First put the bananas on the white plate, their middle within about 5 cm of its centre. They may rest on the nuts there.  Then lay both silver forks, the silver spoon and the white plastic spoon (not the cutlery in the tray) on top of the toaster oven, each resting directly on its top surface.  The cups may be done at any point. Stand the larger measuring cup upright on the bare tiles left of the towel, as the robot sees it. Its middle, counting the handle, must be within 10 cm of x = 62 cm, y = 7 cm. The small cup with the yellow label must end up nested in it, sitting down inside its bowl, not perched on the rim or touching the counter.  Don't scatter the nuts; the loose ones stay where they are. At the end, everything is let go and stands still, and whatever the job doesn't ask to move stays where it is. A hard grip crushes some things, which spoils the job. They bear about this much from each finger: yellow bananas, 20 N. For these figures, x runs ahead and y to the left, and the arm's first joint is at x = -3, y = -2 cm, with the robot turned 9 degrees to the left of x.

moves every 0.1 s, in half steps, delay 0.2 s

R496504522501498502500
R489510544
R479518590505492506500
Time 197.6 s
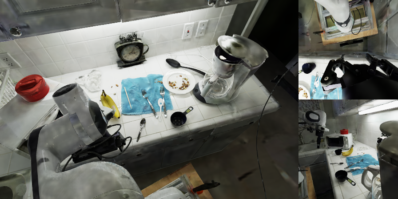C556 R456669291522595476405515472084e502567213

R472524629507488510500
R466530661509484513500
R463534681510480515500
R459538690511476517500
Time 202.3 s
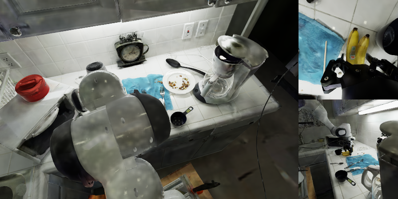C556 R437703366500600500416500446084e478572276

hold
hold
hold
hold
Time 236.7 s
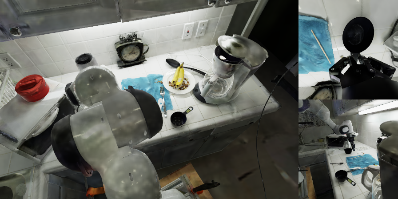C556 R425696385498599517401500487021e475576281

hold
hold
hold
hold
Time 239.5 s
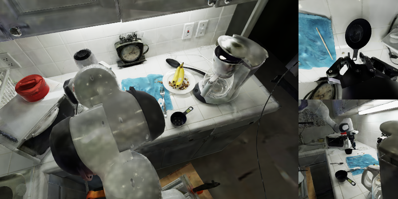C556 R428687386498598518401501487038e478573277

R663486423485512501500
R665504419485512501500
R662514416486512503500
R657522416486512503500
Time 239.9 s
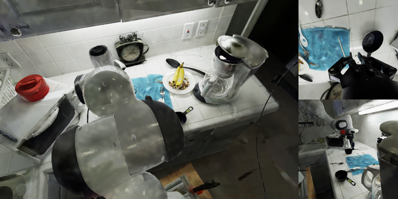C556 R452684378501599513400502492026e484568268

R655524420487514505500
R652524424487514505500
R651524426488512504500
R643522433490510503500
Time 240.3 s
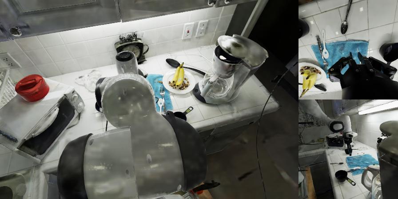C556 R478689367502600506400502498026e490565260

R636518436491510505500
R609512450495508503500
R586506462497506504500
R546500481
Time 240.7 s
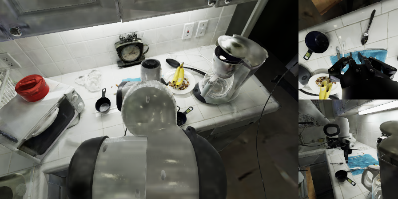C556 R501693357502600501400502502026e494564256

R520496492
R504496500
R500496504
R501496506
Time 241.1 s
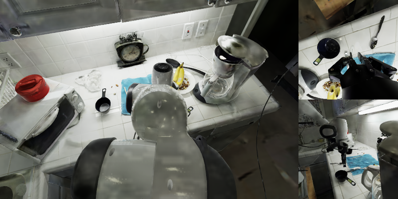C556 R506693353501600500400501503026e496563254

R501496506
R501496506
R501496506
R501498506
R500498504
hold
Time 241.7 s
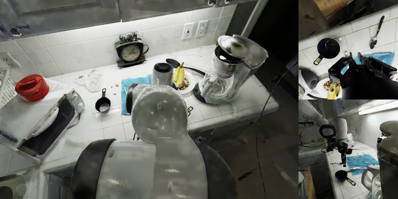C556 R506693354500600500400500504026e496563254

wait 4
R500520504
R500540504
R499554503
R500564500
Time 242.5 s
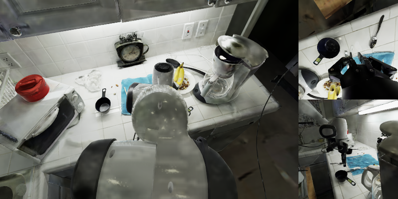C556 R506693354500600501400500504026e496564255

R501558497
R501548497
R498532496
R498520496
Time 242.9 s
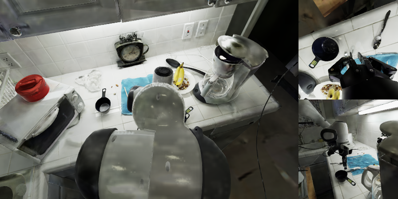C556 R507700355500600501400500504026e496565259

R498514496
R498510496
R498510496
R497510495
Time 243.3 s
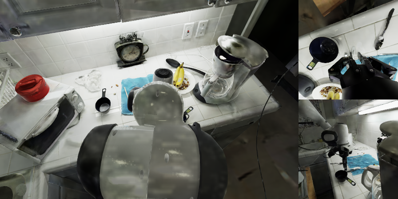C556 R507702355500600501400500504026e495565261

R498510496
R498506496
hold
hold
hold
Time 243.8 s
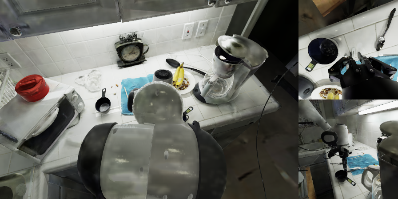C556 R507703355500600500400500504026e495565262

R497500499500500500474
R499500498500500500474
R499500498500500500476
R503500496498500501485
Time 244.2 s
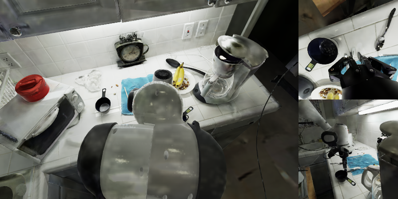C556 R506703355500600501400500504015e495565262

R504500498498500501490
R504500498497500499490
R504500498497500499490
hold
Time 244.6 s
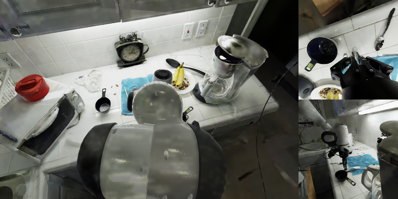C556 R506703355500600501400500504010e495565262

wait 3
R501480497
R502460499
R501442502
R501424506
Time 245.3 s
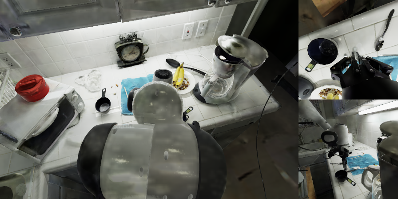C556 R506702354500600498400500504010e495565260

R501434506
R502452504
R502470504
R501482502
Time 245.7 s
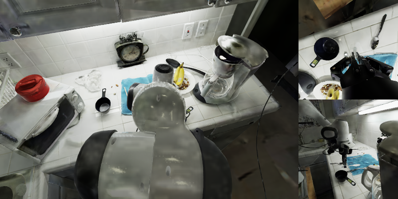C556 R506695354499600498400499503010e496564258

R502486504
R502486504
R502486504
R499488503
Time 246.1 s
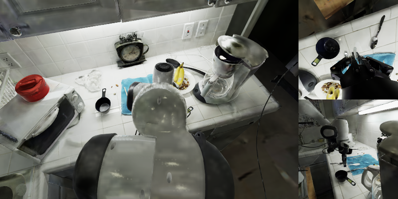C556 R507694354500600499400500503010e496564256

R498492501
R497496499
hold
hold
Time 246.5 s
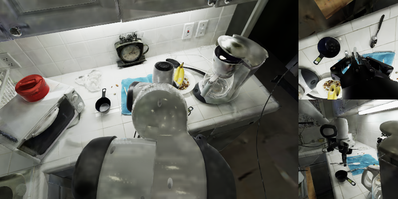C556 R507692355500600500400500504010e496564255

R497504499
R497504499
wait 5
R484492495500498500490
R466482491500496500490
R429458480502490499490
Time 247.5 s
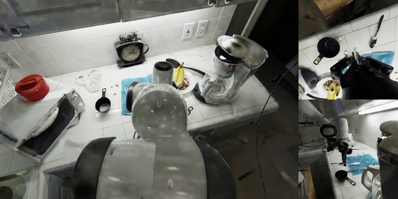C556 R506693354500600499400500504010e496563254

R399438471503484501490
R373418460503478501490
R362408450503472501490
R359404445503468501490
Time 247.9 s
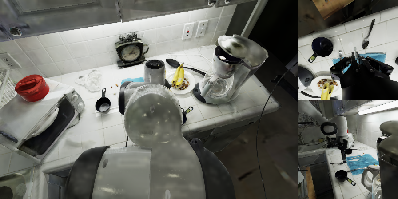C556 R491685352501600499400501495010e494563247

R360404442503466501490
R361408441501464502490
R361410441501462502490
R358410443499460503490
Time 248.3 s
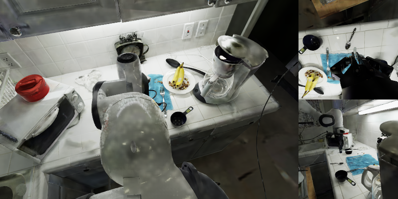C556 R471673345502600499402502479010e494562237

R353410447500458504490
R350410449498456505490
R348412450497454506490
R346414451497452506490
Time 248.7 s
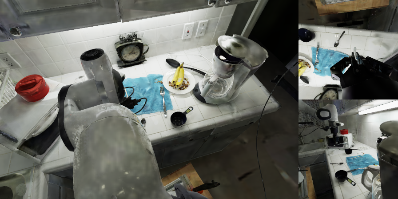C556 R450661336504600501409504460010e495562230

R345416452494450505490
R341420454494450505490
R336426457494450505490
R330436466491452505490
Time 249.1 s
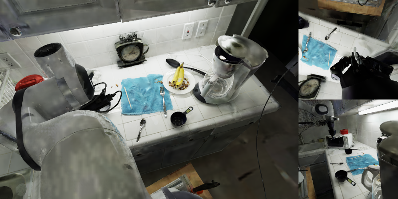C556 R429649327504600502420504440010e494562229

R323446472491454505490
R315458485490456503490
R310468494490456503490
R309486509490460503490
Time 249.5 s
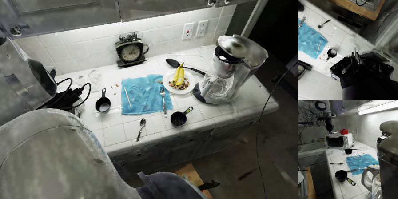C556 R405640320503600503435504424010e489562235

R309502522491462500490
R329524530491468500490
R345542535491472500490
R389556533493480499490
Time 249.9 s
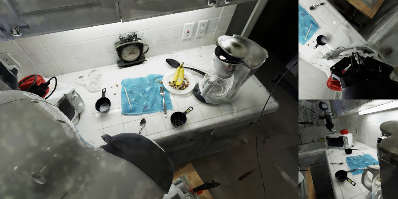C556 R377640319502600502451503413010e476565250

R424560528494484501490
R452550520496490502490
R467538515497492504490
R475518508500492504490
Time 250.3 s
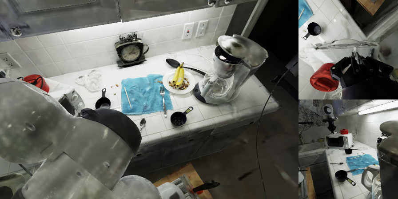C556 R368649322504600499456501410010e468568259

R479506507500492504490
R480500506500492504490
R480498506500494504490
R480498506500494504490
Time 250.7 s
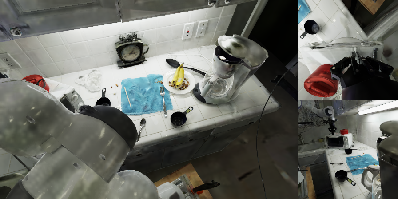C556 R368651322504600499456501410010e467569261

R480498506500494504490
R483500506500494504490
R488502506
R491502505
R496502502
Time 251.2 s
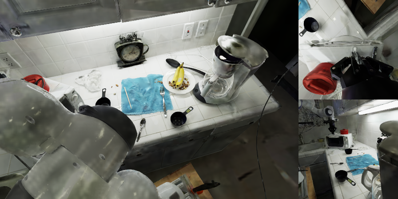C556 R366651323502600500459501409010e467570262

hold
hold
hold
hold
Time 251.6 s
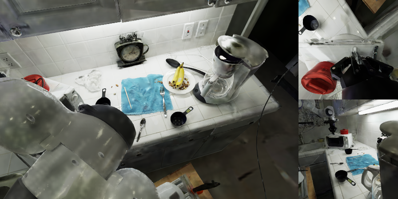C556 R365651323502600499459500409010e466570262

R502498499500502500519
R502498499500502500519
R501498497500502500519
R501498497500500500511
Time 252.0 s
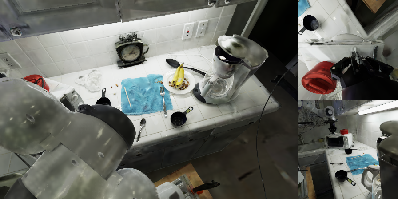C556 R365651323502600500459500409018e466570262

hold
hold
hold
hold
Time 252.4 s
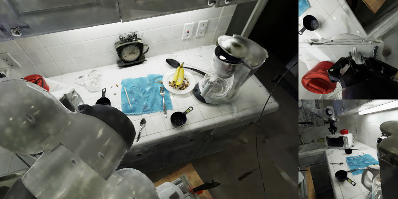C556 R365651323502600500459500409029e466570262

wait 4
R504480498500502500500
R504460498
R529444496499508498500
R555434494499514498500
R603448499499524498511
R643464503499532498511
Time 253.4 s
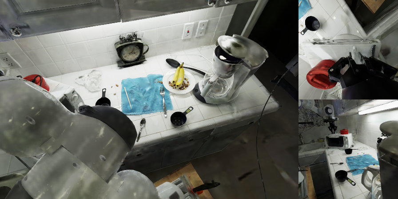C556 R367645323501600500457500410029e469568260

R679496507499540498509
R698520508500546496500
R700540509501552497500
R693552513504554498500
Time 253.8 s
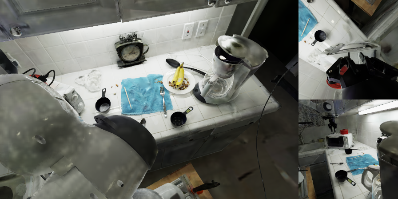C556 R387639327501600498442499418040e478565251

R688562515504558500500
R684566517504562500500
R680568517504564500500
R676568519504566500500
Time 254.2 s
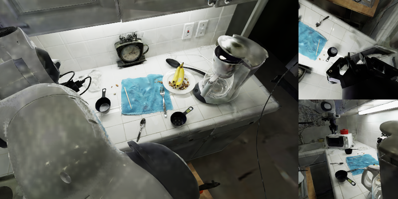C556 R415646332502600498422500438040e488562241

R675568520504566500500
R673568521504568500500
R672568524504568498500
R673566525504568498500
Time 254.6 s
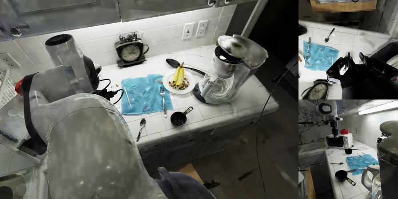C556 R441654337500600497405499468040e493562234

R672566528504568495500
R673564530504568495500
R673564530503566494500
R673564530503564494500
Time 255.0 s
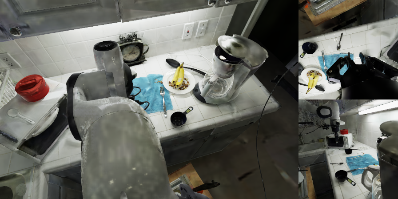C556 R467663342498600498400498503040e495562232

R672564533501562493500
R671566535501560493500
R672568537499558494500
R673568539498556492500
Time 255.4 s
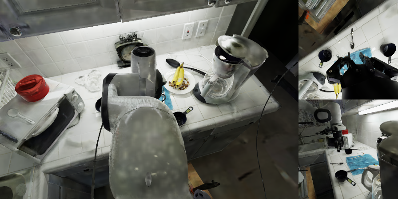C556 R493670347497600500406497535040e496562235

R674564541496552493500
R676560544496548493500
R671556547496542493500
R663554546495536494500
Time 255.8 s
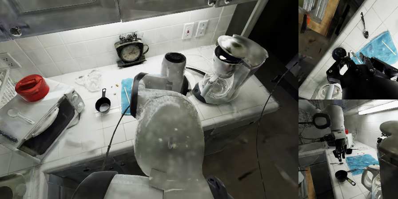C556 R519678351498600502420497560040e498562244

R632546542495528496500
R603540539496520497500
R560530530496512497500
R532520522
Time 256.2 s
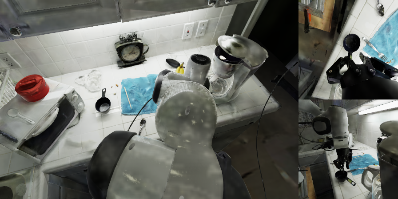C556 R540684356500600501432499573040e500564255

R512514514
R506510511
R504508507
R503508505
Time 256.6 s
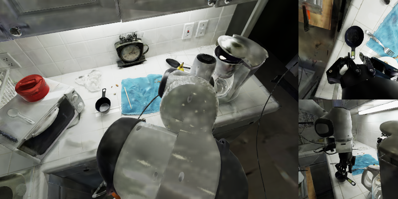C556 R544685358500600501433500574040e501565260

R503510505
R502508504
R501506502
hold
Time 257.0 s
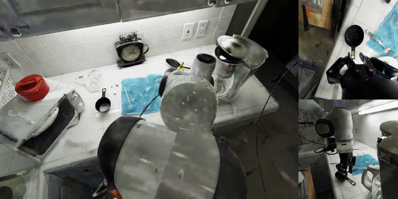C556 R544686358501600500433500574040e502565261

hold
hold
hold
hold
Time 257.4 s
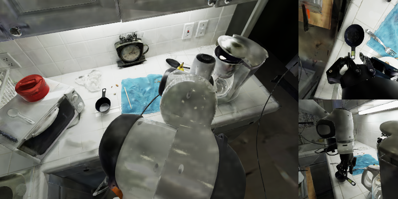C556 R545687359501600500433501574040e502566262

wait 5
R499512498
R500526500
R500542500
R503558501
R502560499
R501554497
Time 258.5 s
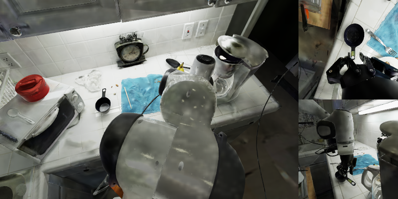C556 R544690359500600500434500575040e502566263

R501538497
R501522497
R501512497
R501508497
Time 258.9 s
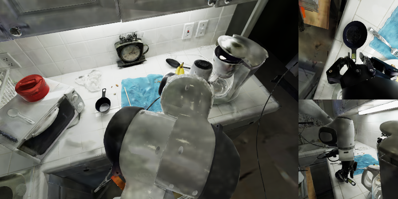C556 R545696359501600499435501576040e502567267

R501506497
R501506497501494502500
R500506496
R500506496
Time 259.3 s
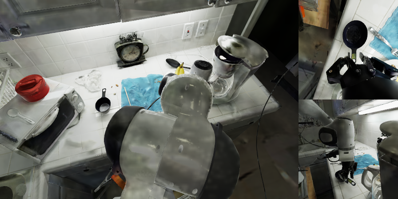C556 R545696359501600500434501575040e502568267

R501506497
hold
hold
hold
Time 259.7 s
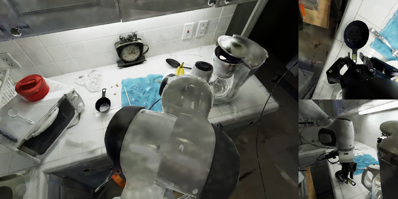C556 R545697359500600500433500574040e502568267

hold
hold
R500498500500500500460
R500498500500500500460
R500498500500500500462
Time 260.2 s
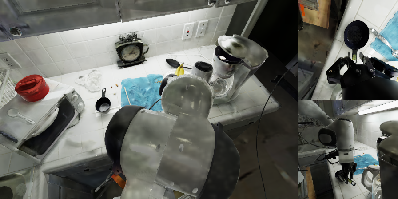C556 R545697359500600500433500574033e502568267

R500498500500500500471
R500498500500500500480
R500498500500500500480
R500498500500500500480
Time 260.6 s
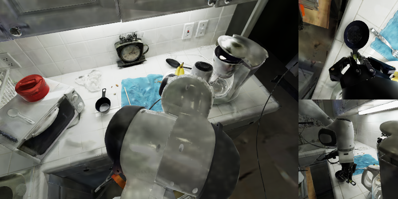C556 R545697359500600500433500574020e502568267

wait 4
R500486500
R500474500
R500454500
R499438498
R500434496
R501438493
R503456492
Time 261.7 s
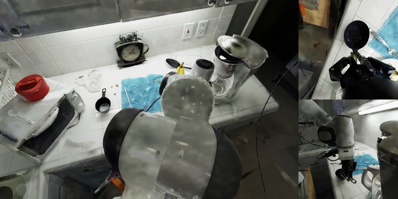C556 R544691360499600502433498574020e502567264

R504474491
R506488490494502497490
R506494490494502497490
R506494490494502497490
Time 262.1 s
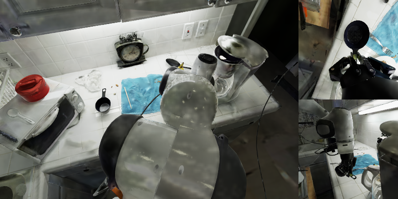C556 R544686360499600502432497573020e502566261

R505494493
R504494498
R502496499
hold
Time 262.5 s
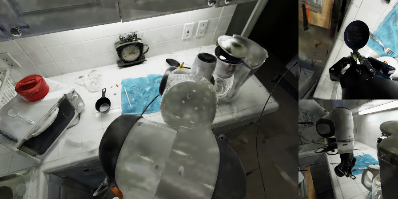C556 R545686359500600500432500574020e502566261

hold
hold
hold
R478496505502496499490
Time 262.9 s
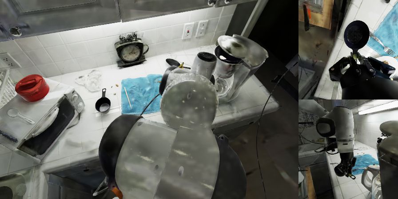C556 R545685359500600499433501574020e501565261

R457490509502494499490
R413484518502486499490
R377478523503480501490
R346480528503472501490
R330482527504468500490
R324490526504462500490
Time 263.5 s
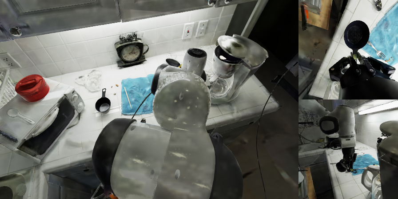C556 R530682364501600500426500568020e499565260

R325494523504460498490
R328500524504456498490
R331504526505454497490
R332506533506452499490
